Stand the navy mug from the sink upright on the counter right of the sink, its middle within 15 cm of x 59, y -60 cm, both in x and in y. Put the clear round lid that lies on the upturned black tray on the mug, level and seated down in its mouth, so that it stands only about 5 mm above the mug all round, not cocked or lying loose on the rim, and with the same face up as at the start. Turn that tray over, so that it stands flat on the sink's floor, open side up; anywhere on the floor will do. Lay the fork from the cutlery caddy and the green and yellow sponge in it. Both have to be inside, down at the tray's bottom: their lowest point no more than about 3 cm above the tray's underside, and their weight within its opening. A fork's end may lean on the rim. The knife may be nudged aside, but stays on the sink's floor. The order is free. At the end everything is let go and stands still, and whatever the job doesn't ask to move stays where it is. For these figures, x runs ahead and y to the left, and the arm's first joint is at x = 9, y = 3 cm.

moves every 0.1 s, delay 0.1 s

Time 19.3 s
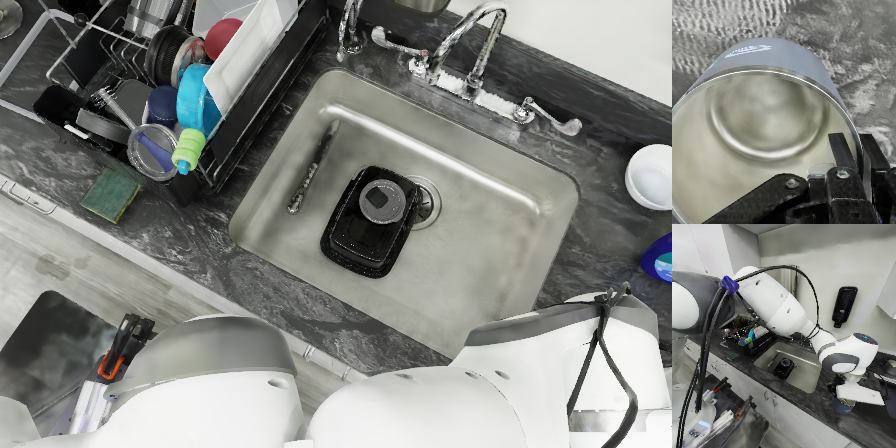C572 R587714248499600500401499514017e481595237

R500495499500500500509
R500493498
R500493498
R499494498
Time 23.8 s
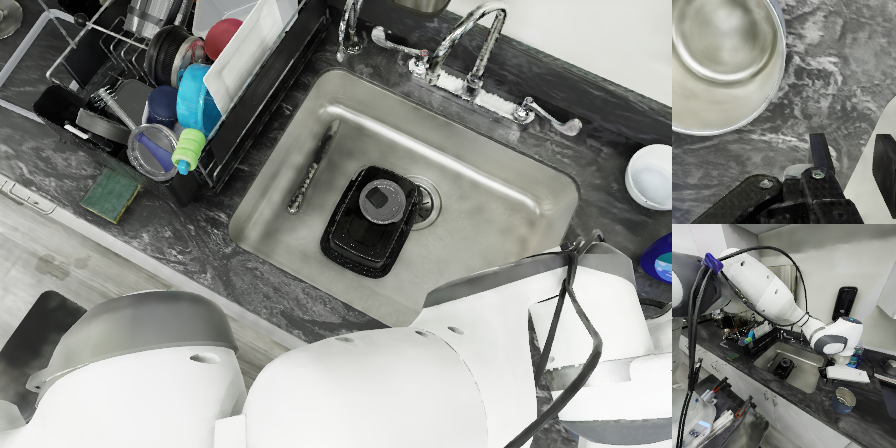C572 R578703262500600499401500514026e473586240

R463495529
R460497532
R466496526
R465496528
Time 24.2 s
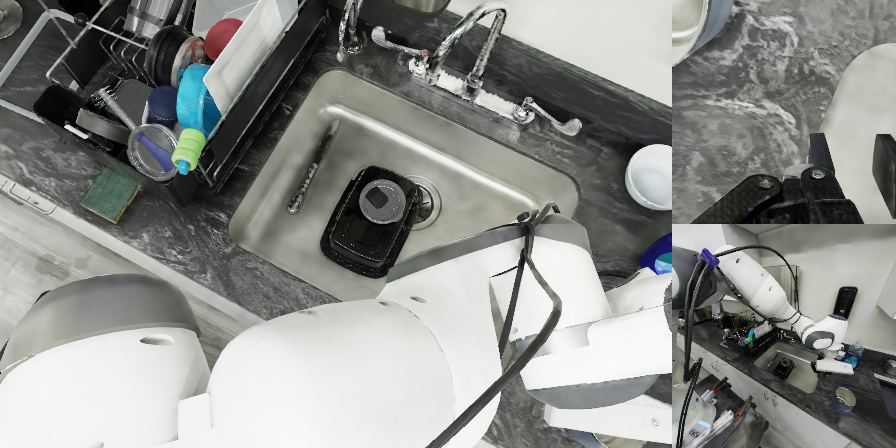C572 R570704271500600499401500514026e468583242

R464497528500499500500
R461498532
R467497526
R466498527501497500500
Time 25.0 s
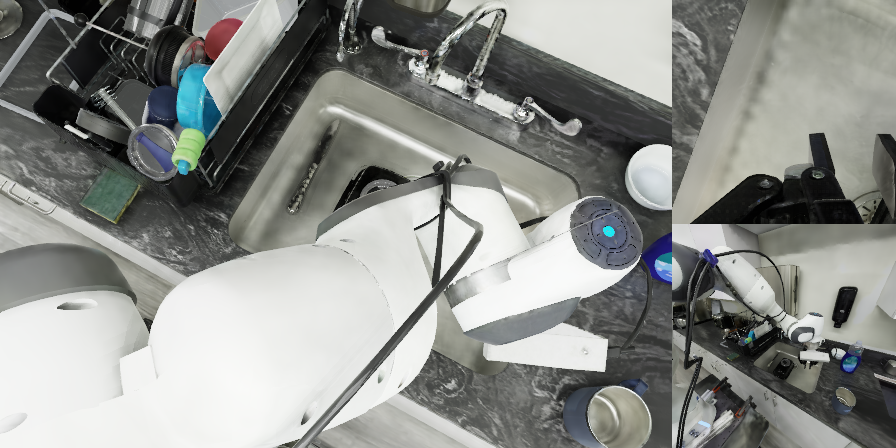C572 R554707289500600499400500508026e462580246

R467502526500493500500
R464504530500491500500
R470502524500493500500
R469503525500491500500
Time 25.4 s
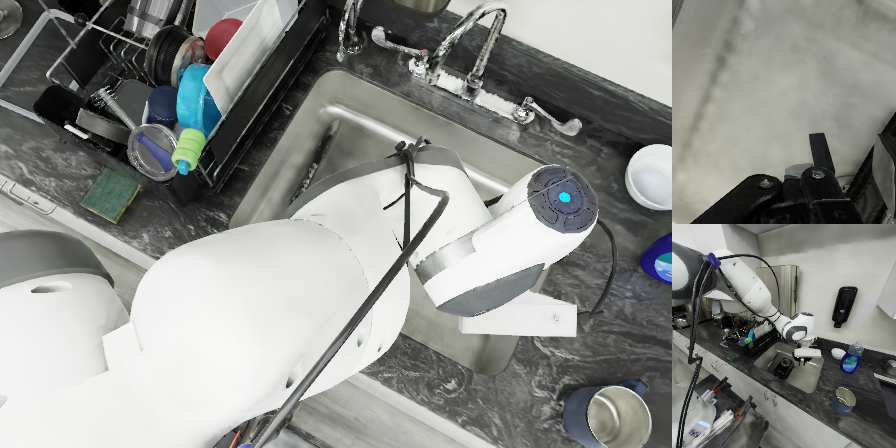C572 R546710298500600499400500500026e460580249

R469504525501489500500
R467507529501487500500
R472505522501489500500
R472507523500487500500
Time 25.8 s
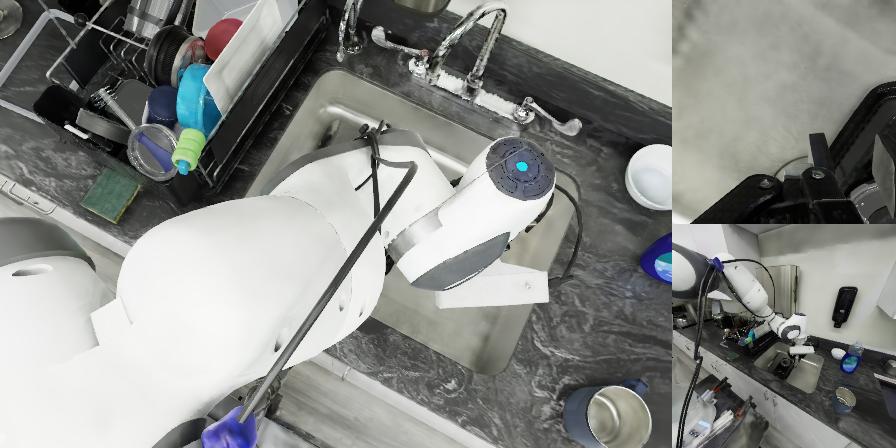C572 R538713307500600500400500491026e459580251

R472509524500485500500
R470513529500482500500
R477511522500485500500
R477513524500485501500
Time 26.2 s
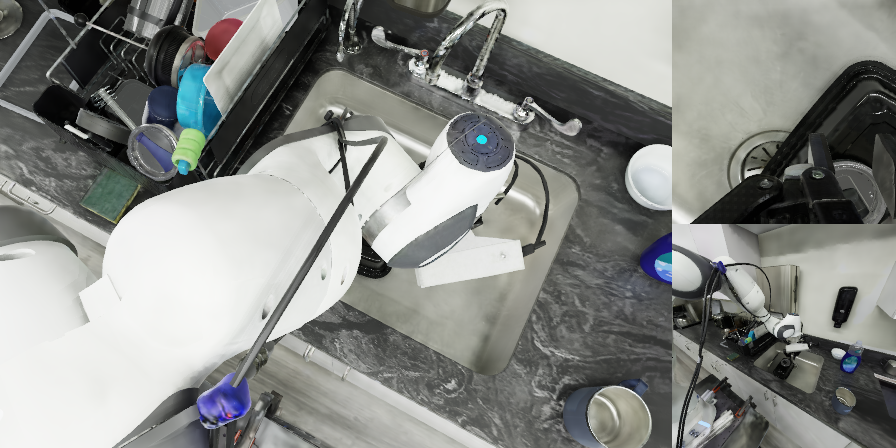C572 R530715315500600499402500478026e458580253

R476515525501484501500
R474517530501481501500
R480513523501485500500
R479516524500486500500
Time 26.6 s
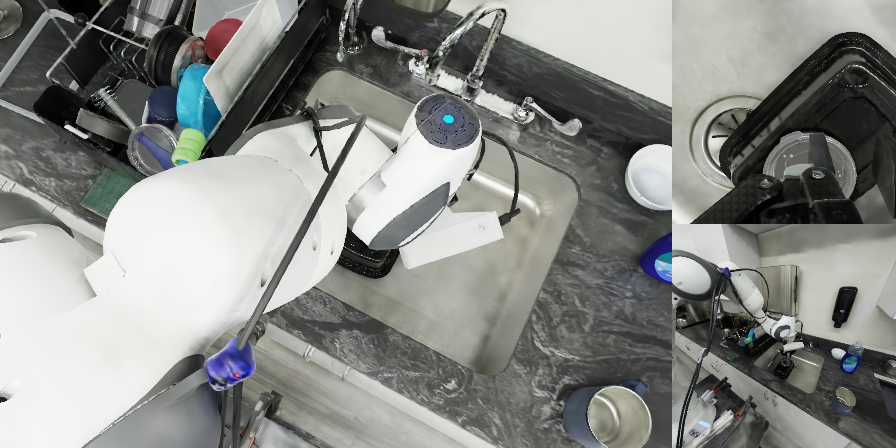C572 R523720322500600500407500465026e458582256

R479519525500486500500
R476523529500484500500
R482519524500487501500
R486523520500490501500
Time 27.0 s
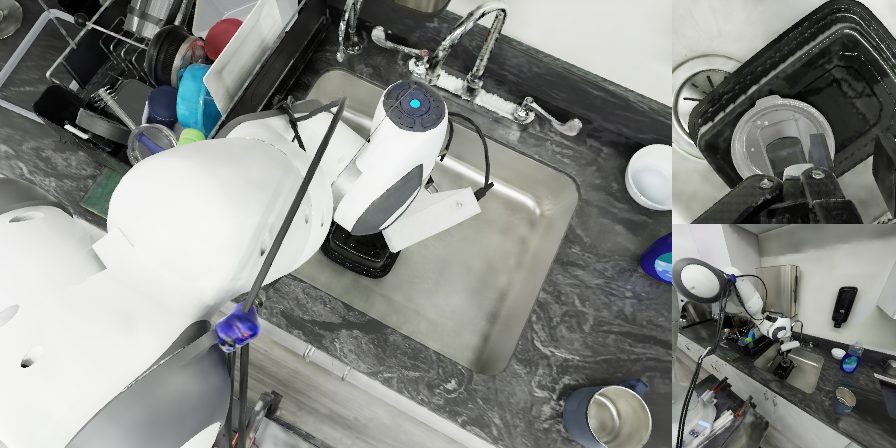C572 R516725329500600499411500454026e458585260

R492524515500493501500
R495525512501494500500
R495524511501495500500
R496521511501496500500
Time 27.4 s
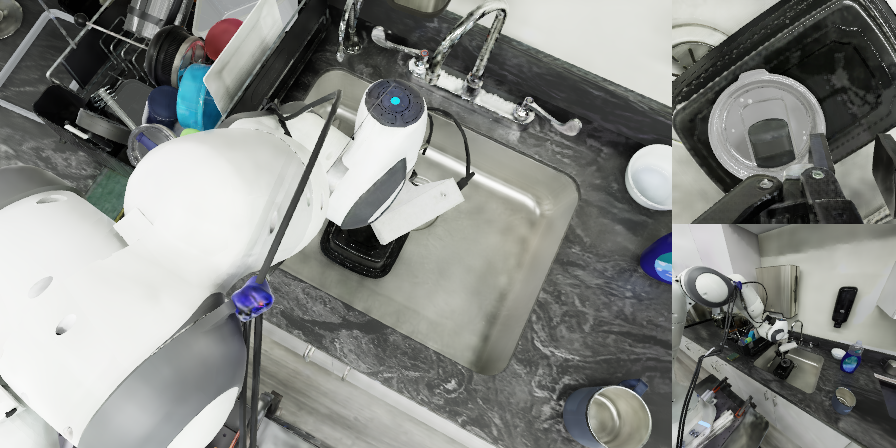C572 R513732332500600499414500450026e459588264

R497513509500496501500
R498510508500497501500
R499508507
R499508506
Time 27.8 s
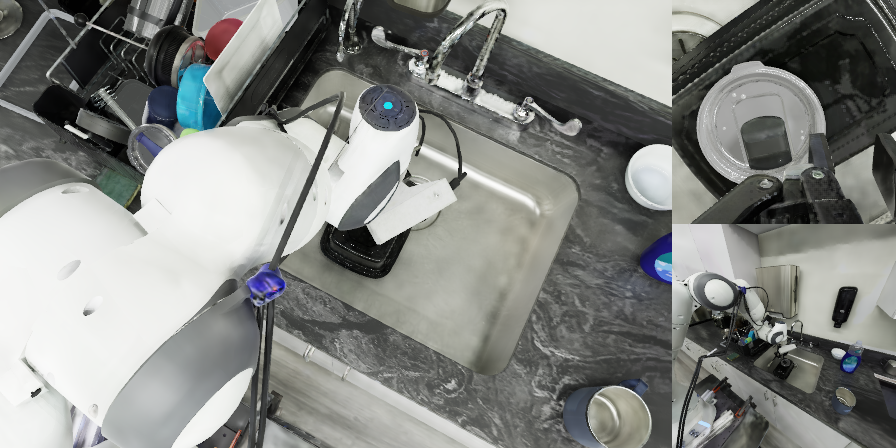C572 R512736333500600499414500449026e460591266

R499509506
R499510506
R499510506
R499508505
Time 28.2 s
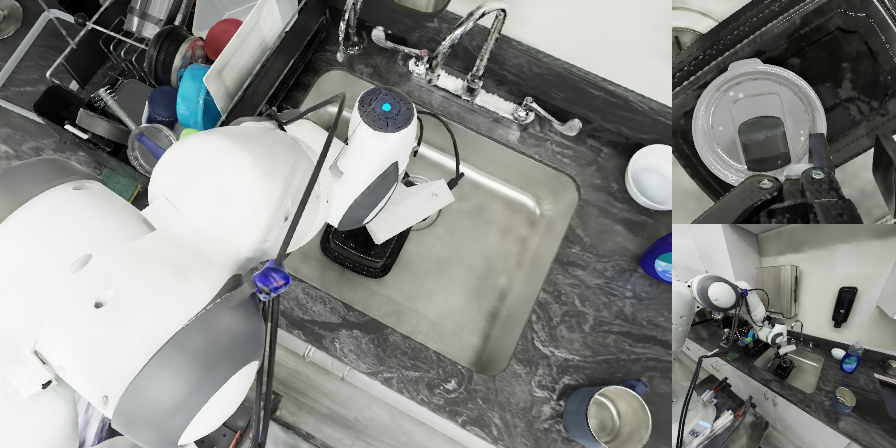C572 R511738334500600499415499448026e461592267

R500505505
R500502504
R501500504
R501500504
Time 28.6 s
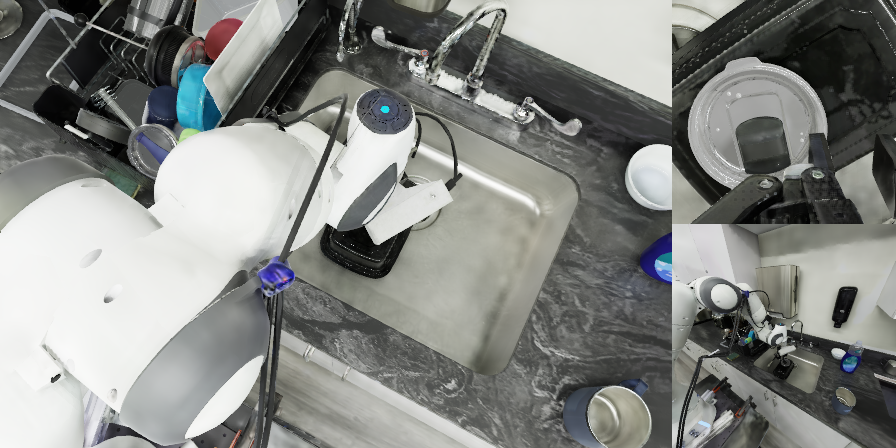C572 R511740334500600499415499448026e461593268

R500500503
R500500503
hold
hold
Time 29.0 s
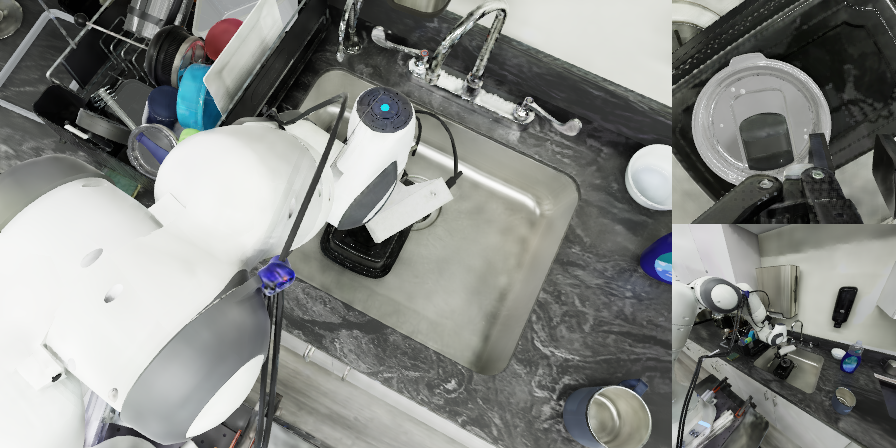C572 R511739335500600500415500447026e462593268

hold
hold
hold
hold
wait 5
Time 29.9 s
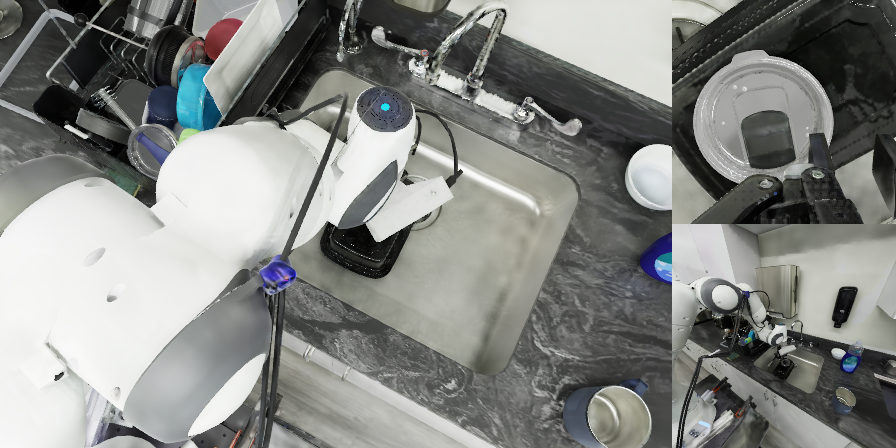C572 R511740335500600500415499447026e462594268

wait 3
R498511504
R498521507
R498523508
R500527508
R502526508
R503523508
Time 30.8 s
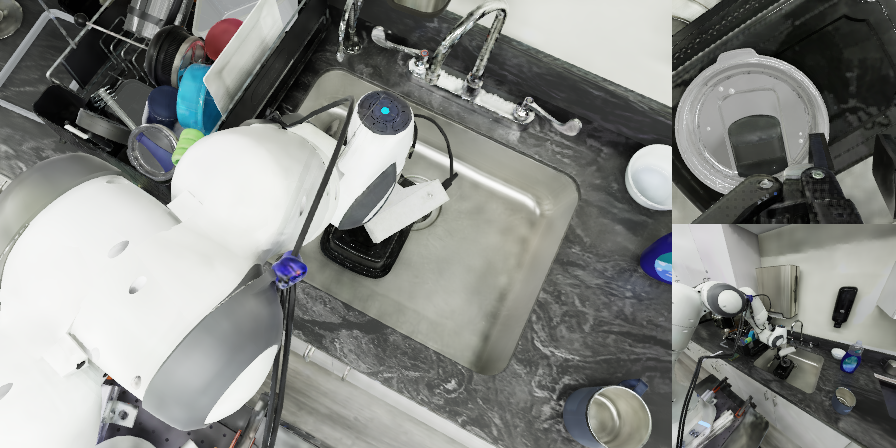C572 R510746336497600498416497446026e464598270

R503520508502501497500
R503515508502501497500
R503513507501501497500
R503512506501501497500
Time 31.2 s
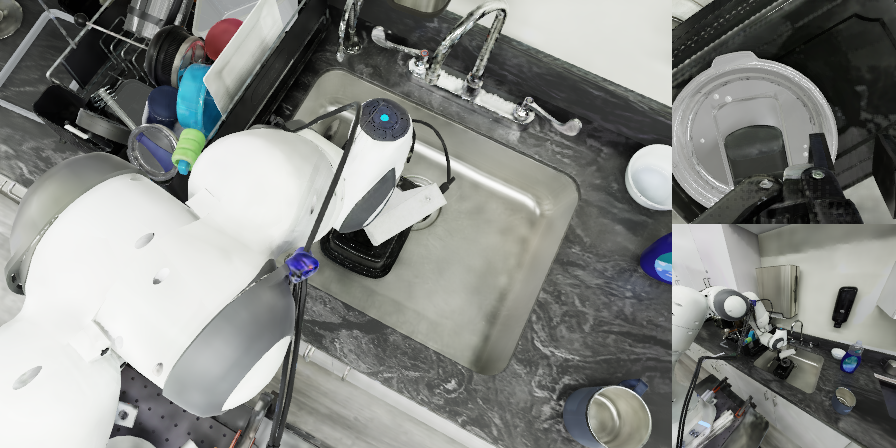C572 R509751336497600499416497446026e465601272

R503512506501501497500
R503513505501501497500
R503512505501502497500
R504509504501502497500
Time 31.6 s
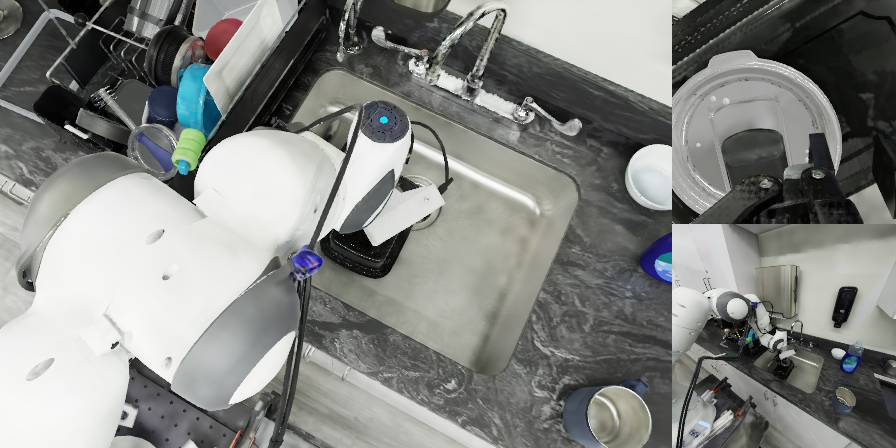C572 R509753337497600498416497446026e466603273

R504506504501502497500
R504504504501502497500
R504503504501502497500
R504502504501502497500
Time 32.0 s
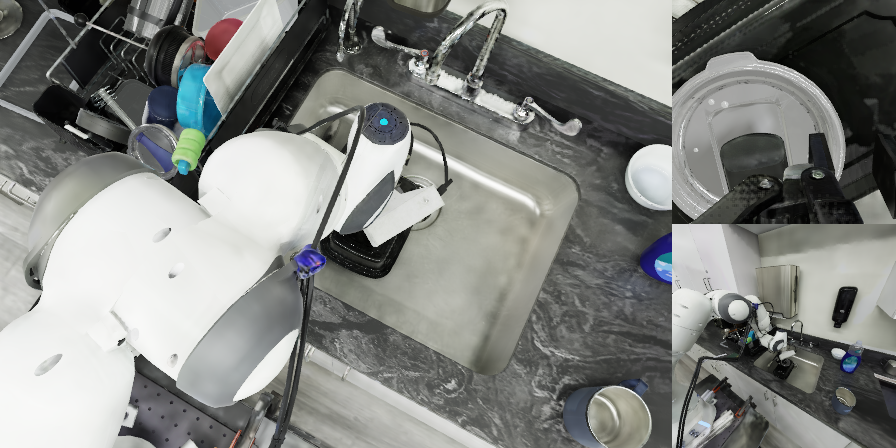C572 R509754337497600499416497446026e466604273

R503503503501502497500
R502502501
hold
hold
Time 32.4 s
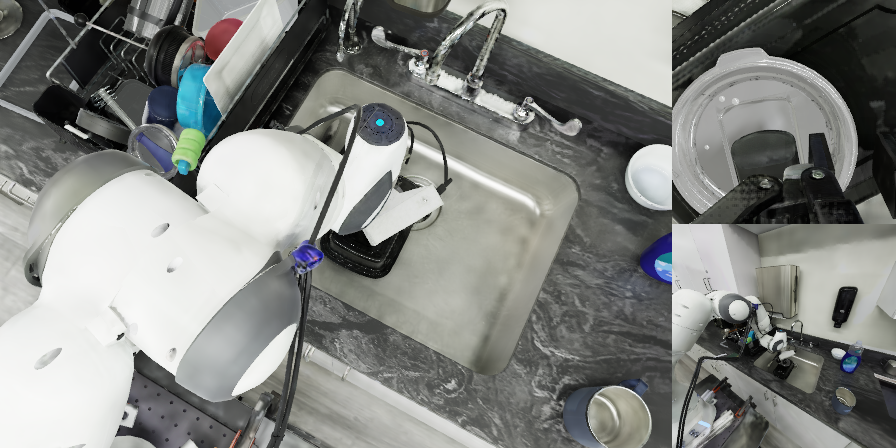C572 R510755338500600500415500447026e466605274

hold
hold
hold
hold
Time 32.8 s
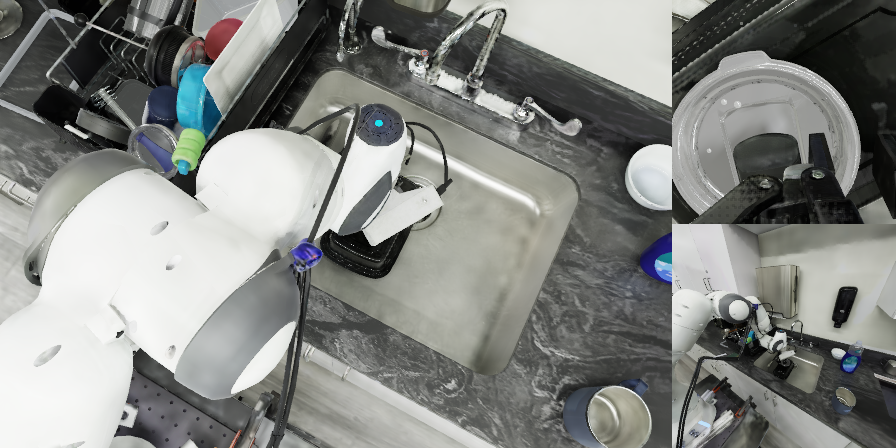C572 R510755338500600500415500447026e466605274

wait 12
R500497500
R500496500
R499497500500499500474
R499497500500499500474
R499498499500500500477
R499499500500500500486
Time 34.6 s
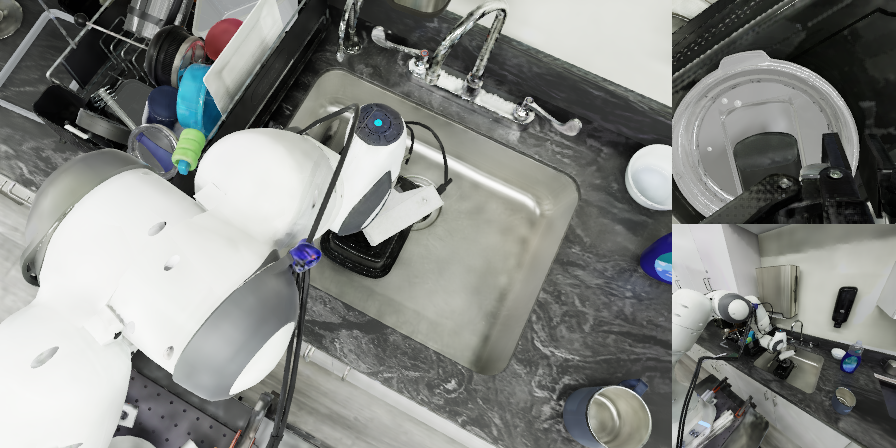C572 R510755338500600500415500447009e465604274

R499500500500500501491
R499500500500500501491
R500500500500500500491
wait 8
R501485498
R503469496
R504448492
R505431488
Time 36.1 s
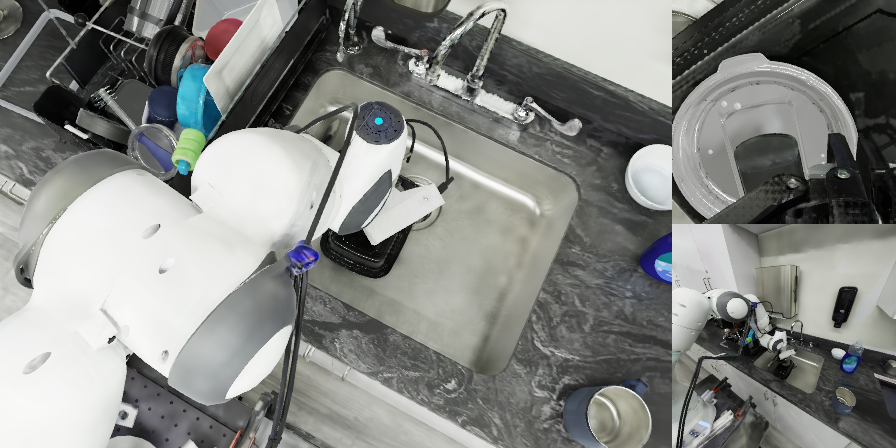C572 R512750338501600501415501448008e464600271

R508424479499501502491
R511422471498502502491
R518431460499505502491
R522441453499507502491
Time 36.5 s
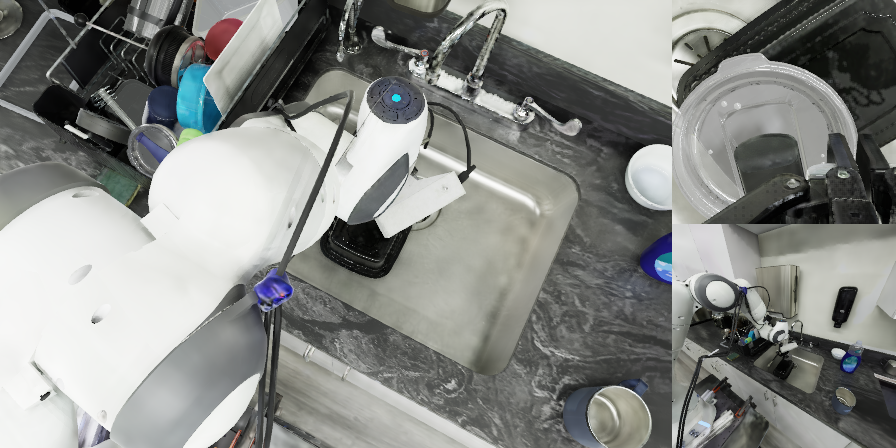C572 R517728333502600500413502450008e461589263

R522458452499508503491
R521471455500509504491
R520479460500509504491
R513488474500506503491
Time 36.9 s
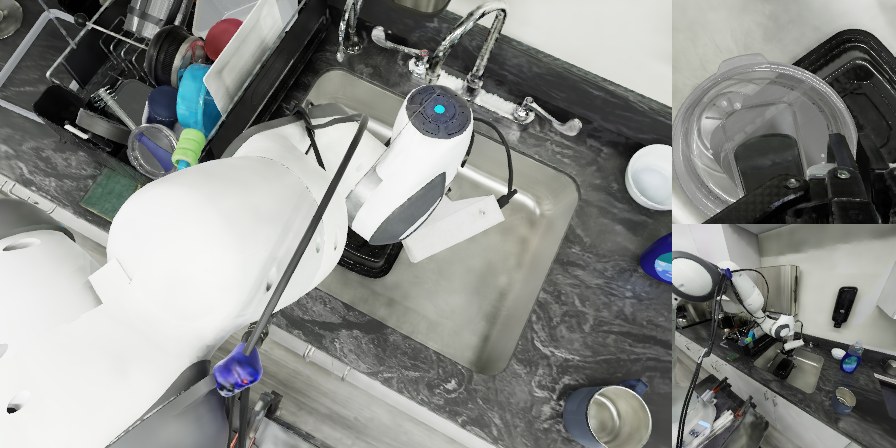C572 R526716319501600499409501459008e458581254

R514488475500506503491
R516487474500506503491
R520485469500508503491
R516487476501506502491
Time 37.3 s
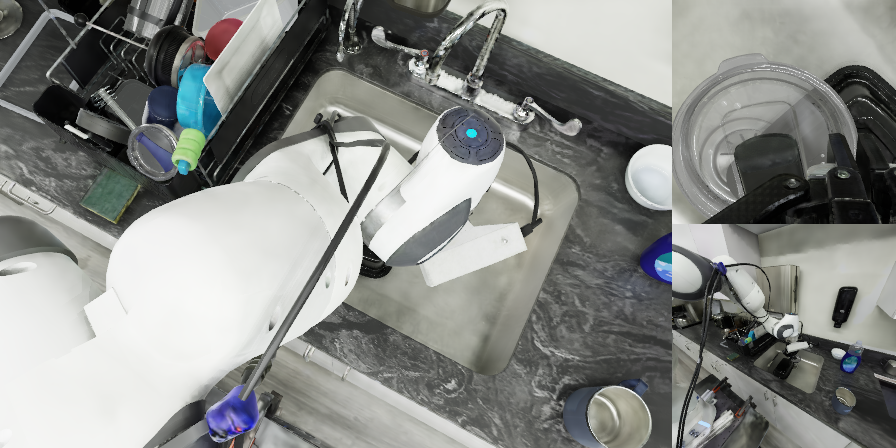C572 R532714311500600498406500466008e459579250

R518486475501506502491
R519485474501506503491
R522484469501508503491
R518486477501506503491
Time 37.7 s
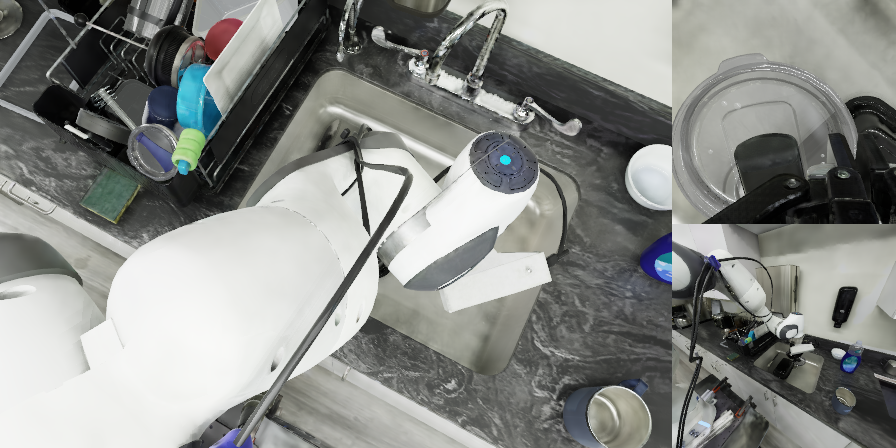C572 R539710302500600498404500473008e459578247

R521485477501506503491
R522484477501506503491
R526483474501508503491
R521486480501506503491
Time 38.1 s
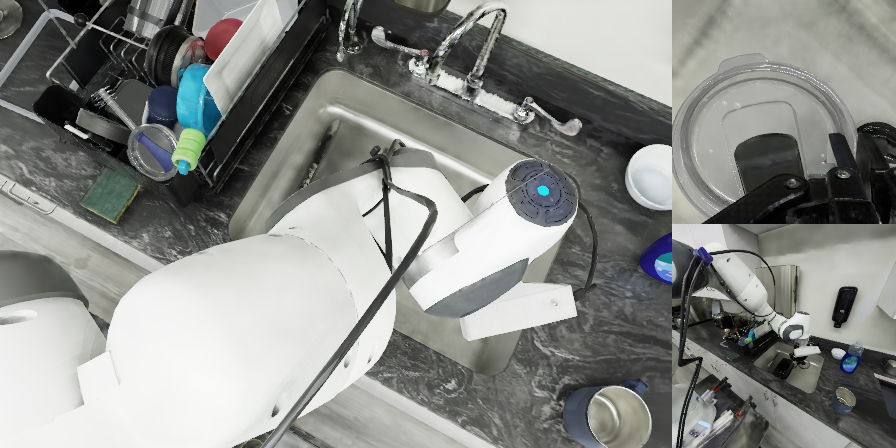C572 R545707293499600498402499480008e459577244

R523486479501506502491
R524485478501506503491
R527484474502507503491
R522486481502506503491
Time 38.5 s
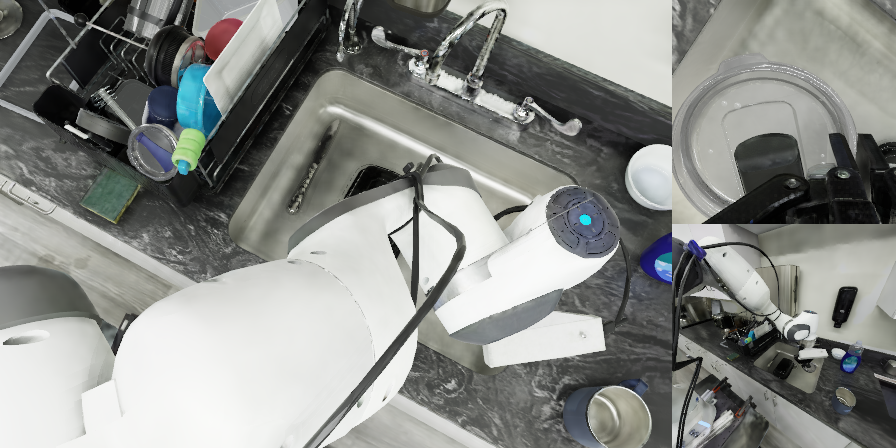C572 R552703284499600497401498487008e460577241

R524486479502506502491
R525486478502507502491
R528484474502508503491
R523488481501506503491
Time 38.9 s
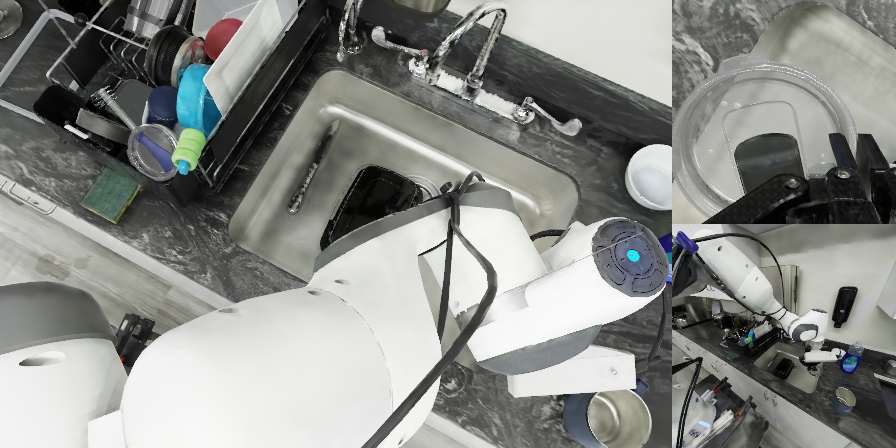C572 R558699276498600498400498495008e461577239

R526488480501506503491
R528489480502506502491
R532488476502507502491
R527493482502506502491
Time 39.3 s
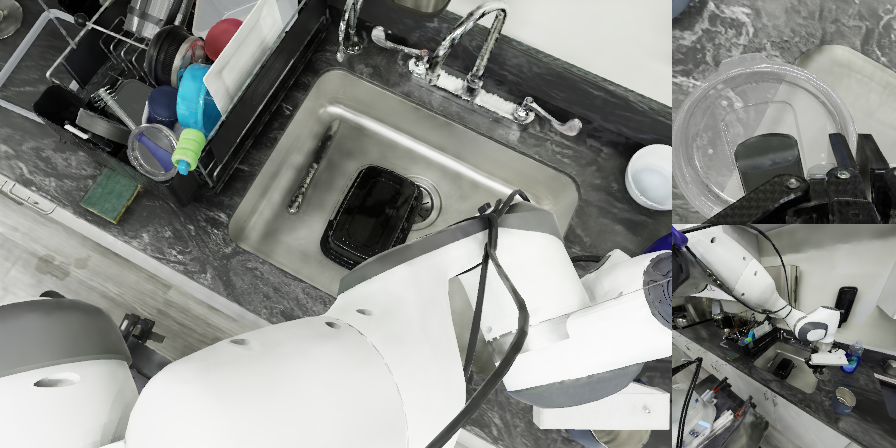C572 R564694267498600498400498503008e463577236

R530495480502506503491
R532497480502506503491
R537496476501506503491
R531498483501504503491
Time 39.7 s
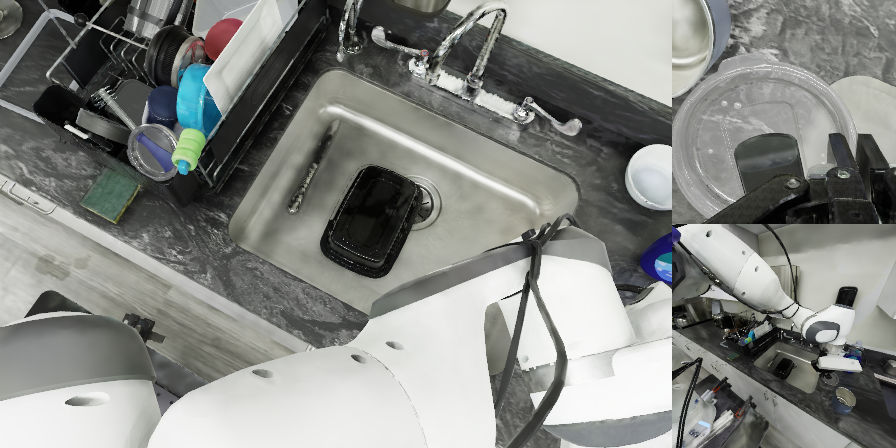C572 R571691259497600498401498510008e465579235

R534505483502503502491
R535511484502502502491
R537515483502501502491
R533515486
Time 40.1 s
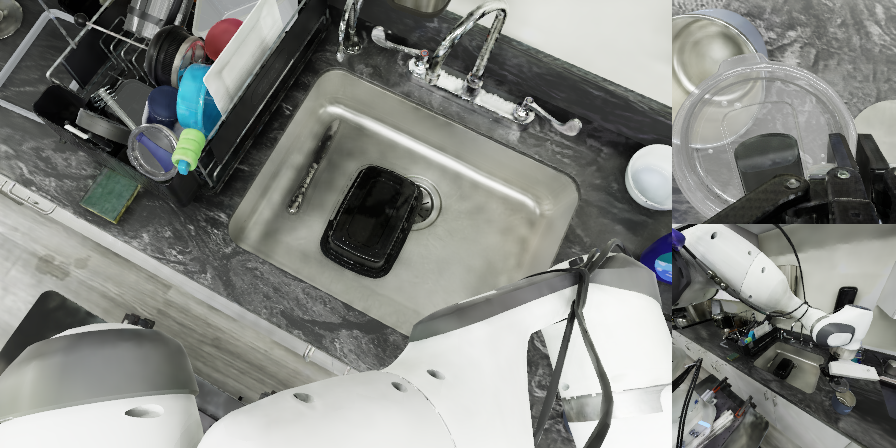C572 R578692251497600498401497514008e470582234

R529518491
R524520497
R520520501
R518519502
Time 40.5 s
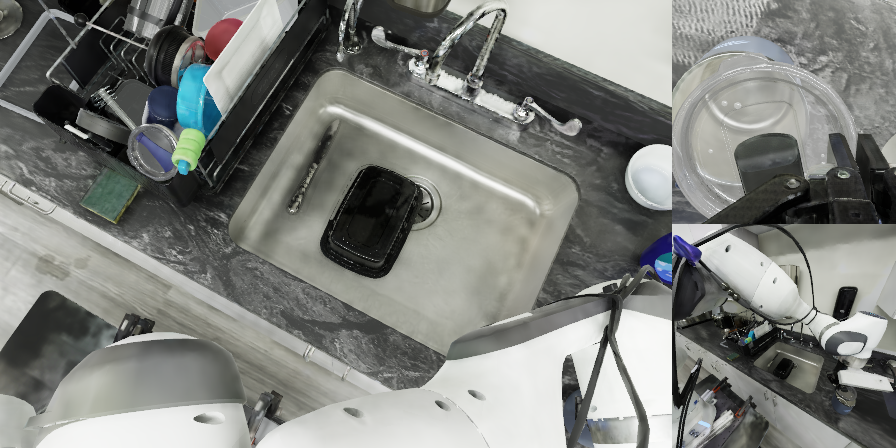C572 R583696247496600498401497515008e475586233

R516516503
R515514504
R513513505
R512513506
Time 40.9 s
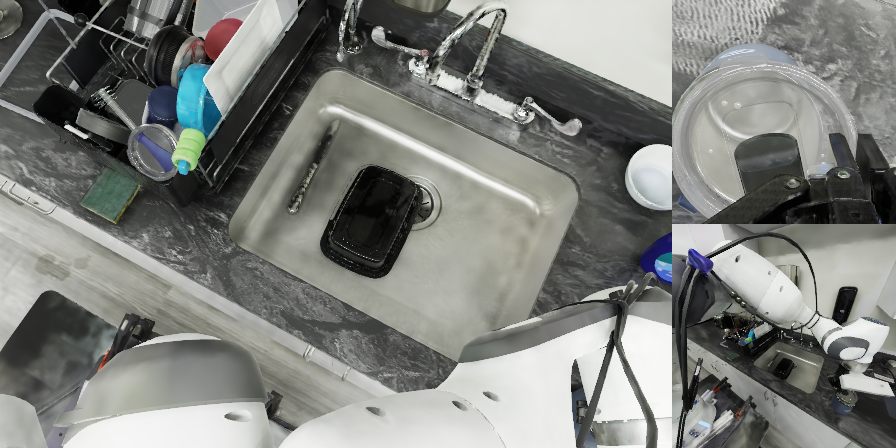C572 R584700246495600497401496515008e477589233

R512514507
R513514507
R513512507
R514509507
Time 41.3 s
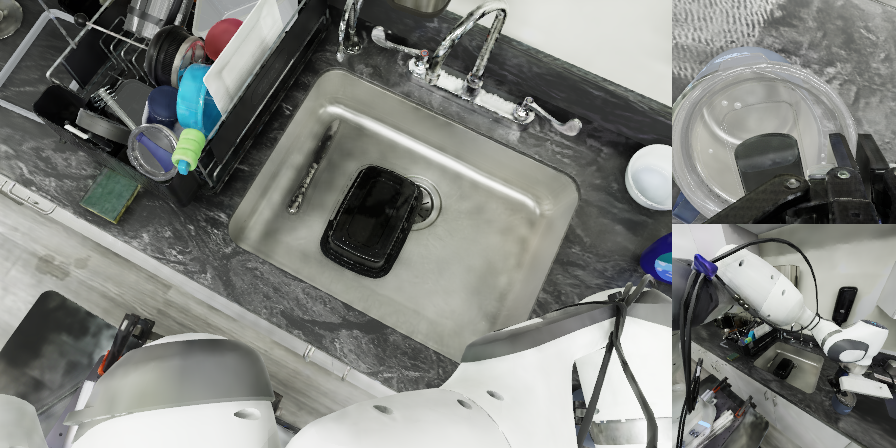C572 R584702246494600497401495515008e478590233

R514507507
R514506507
R513506507
R513506507
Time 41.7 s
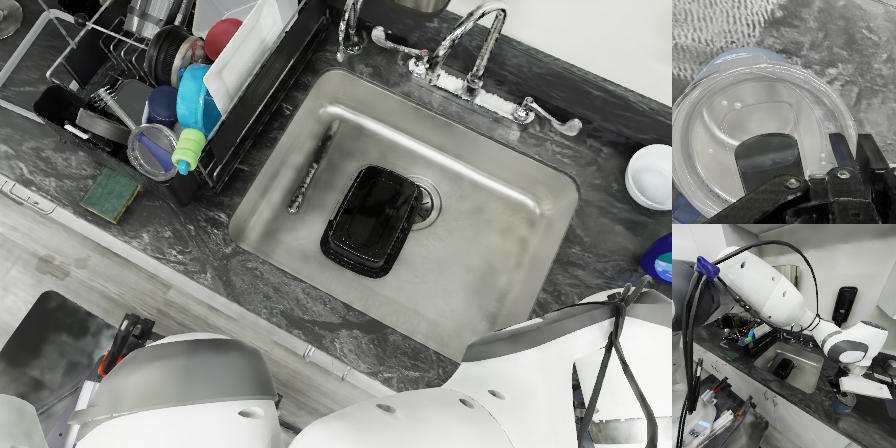C572 R584702246494600498401495515008e479591234

R512506505
R509504503
R506502501
R502500500
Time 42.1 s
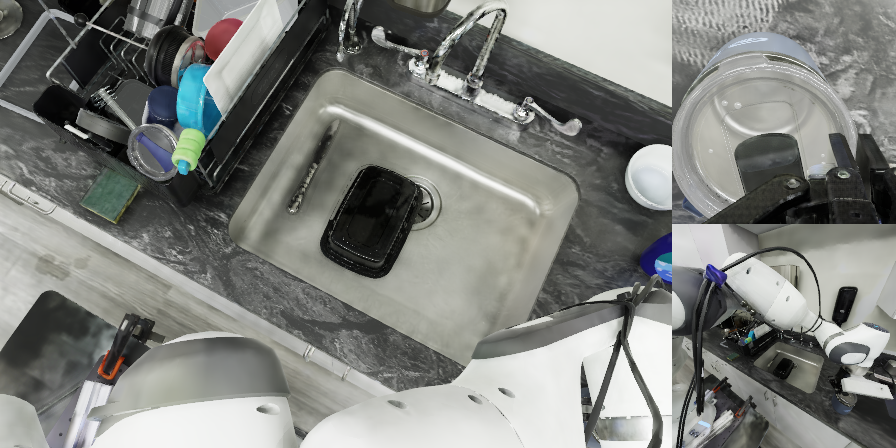C572 R587704248495600500401495514008e480592234

hold
R498498500
R497498501
R497498501
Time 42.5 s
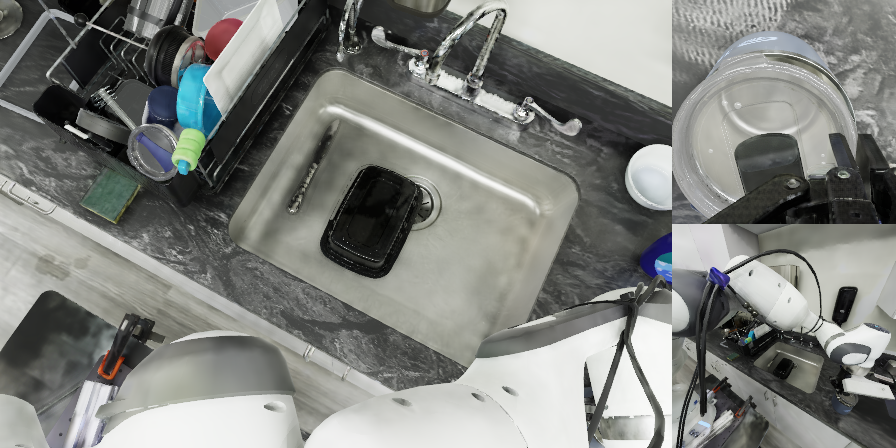C572 R588704248496600499401496513008e481593234

R497498500
R497498499
R497499499
R497499499
R497499500
R497499500
R497499500
R497499500
R497499500
R497499500
R497499500
R497502500
R497505500
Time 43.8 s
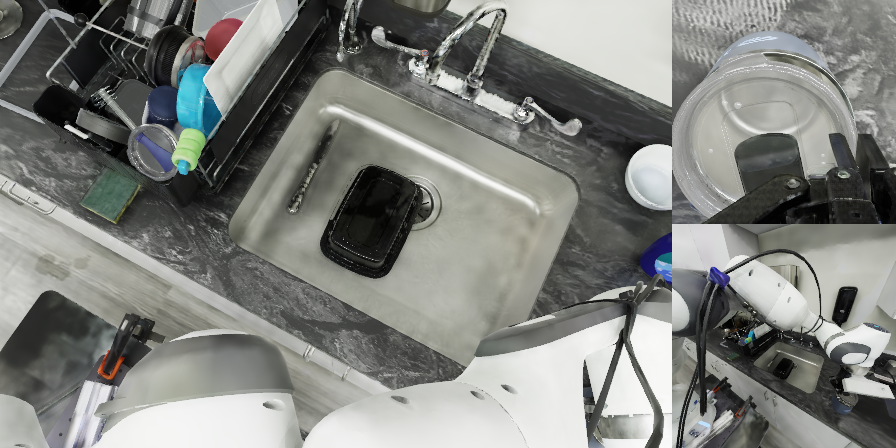C572 R588704248496600499401496513008e481593234

R498507500
R499509500
R501510500
R502511500
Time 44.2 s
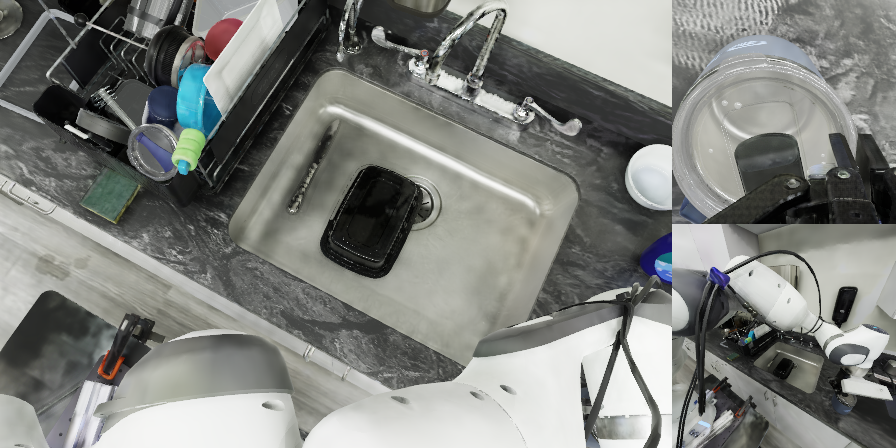C572 R587705247494600499401495513008e481593234

R503511501
R503511501
R503510501
R503510501
R503510501
R503510501
R502510501
R502509500
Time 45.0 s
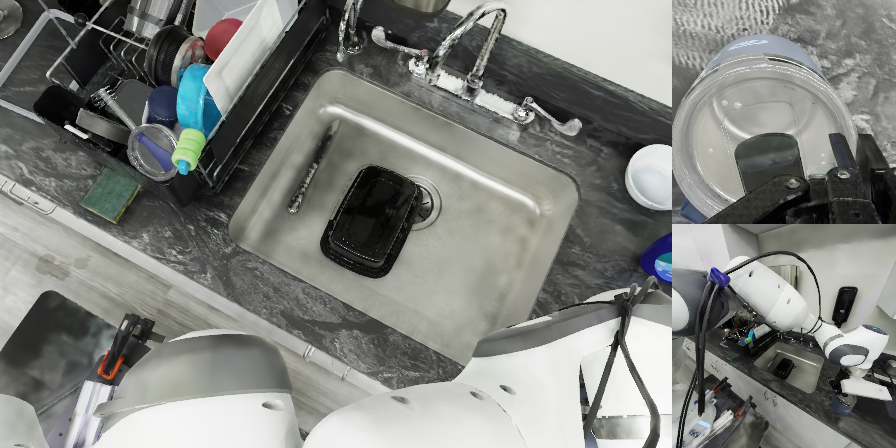C572 R587706248495600499401495513008e481593234

R502509500
R502508500
R503502500
R502499501
